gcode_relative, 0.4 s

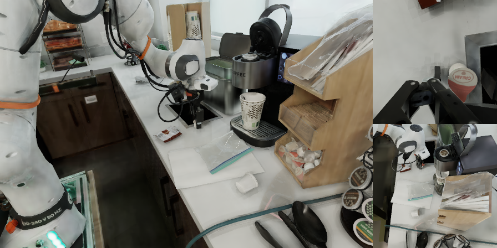R 560 202 16, -1 0 -100, 22 97 0, 53. Camera 206 -541 486, 33 80 -49, 90 -42 -9

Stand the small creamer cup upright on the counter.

G91 G1 X0.4 Y0.0 Z-1.0 A-0.3 B0.1 C0.5 S33.8
